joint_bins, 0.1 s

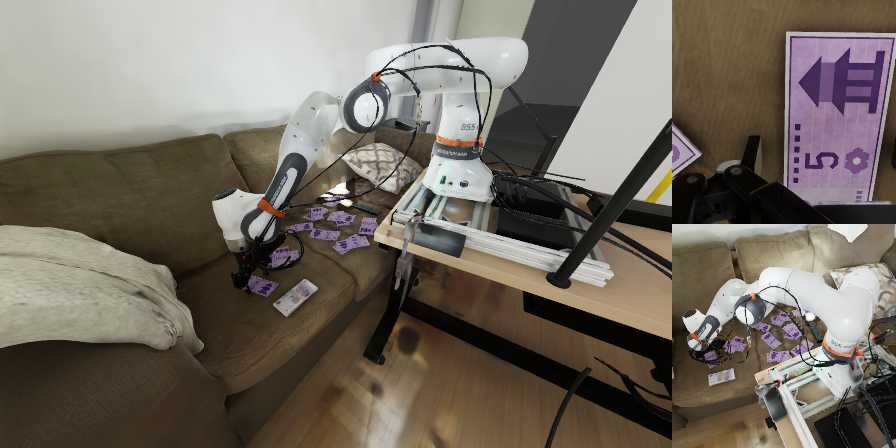R joints 40 93 8 -52 -6 140 39, 455 487 153, -12 0 -99, -10 99 1, 88. Camera -76 812 779, 44 -70 -56, -85 -53 0

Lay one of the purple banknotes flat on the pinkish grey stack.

128 128 128 128 128 128 128 250
